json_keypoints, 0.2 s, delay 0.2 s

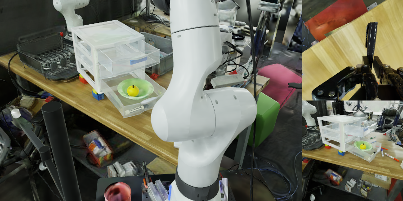R 508 -188 87, 0 0 -100, -23 97 0, 10. Camera -531 169 793, 84 -7 -54, -8 -100 0
{"arm": {"points": [508.8, -187.5, 207.3, 511.9, -202.3, 87.3, 505.1, -172.8, 87.3]}}

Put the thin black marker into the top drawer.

{"arm": {"points": [524.6, -154.6, 311.2, 527.5, -159.8, 190.9, 527.7, -139.8, 191.7]}}
